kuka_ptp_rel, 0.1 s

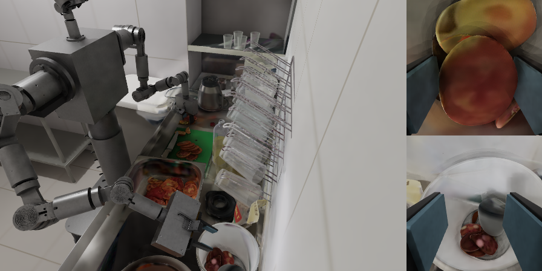R joints 139 -61 40 77 19 -46 -128, 645 -439 216, 85 7 -53, -2 -98 -17, 45. L joints -89 -96 105 -119 5 115 108, 300 383 18, 6 -5 -100, -87 50 -8, 57. Camera 726 -793 888, -21 75 -63, 96 27 0

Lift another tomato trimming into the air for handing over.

R: PTP_REL {A1 0.35, A2 1.48, A3 0.57, A4 4.01, A5 0.95, A6 -3.22, A7 0.25}
R: GRIP(46.0)
L: PTP_REL {A1 -2.10, A2 -0.10, A3 -0.03, A4 -0.58, A5 -0.49, A6 3.85, A7 -0.30}
L: GRIP(46.4)
